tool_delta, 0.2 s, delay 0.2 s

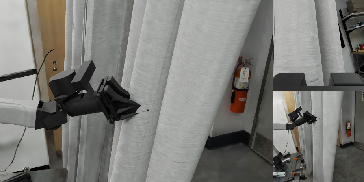R 19 281 570, 93 -28 -23, -15 28 -95, 8. Camera 708, 0 38 92, 100 0 0

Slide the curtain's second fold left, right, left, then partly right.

R540430464515507508492
